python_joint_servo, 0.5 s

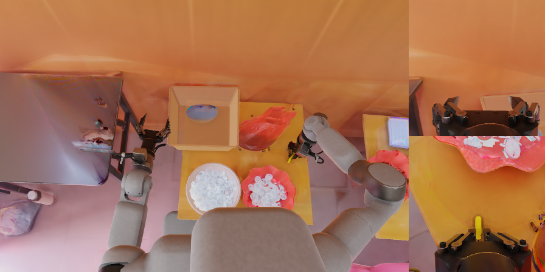R joints 0 39 -70 62 -32 43 -44, 436 -385 13, -12 6 -99, 45 89 0, 10. L joints 76 -73 -27 -116 -17 23 -2, 539 207 279, 96 -15 -26, -15 -99 1, 88. Camera 80 26 1328, 34 0 -94, -1 -100 0
right.servo_j([0.006, 0.684, -1.215, 1.089, -0.551, 0.749, -0.768])
right.gripper.move(0.010)
left.servo_j([1.328, -1.276, -0.469, -2.022, -0.299, 0.398, -0.031])
left.gripper.move(0.088)

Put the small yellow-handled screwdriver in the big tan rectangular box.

right.servo_j([0.132, 0.545, -1.198, 1.497, -0.400, 0.604, -1.035])
right.gripper.move(0.000)
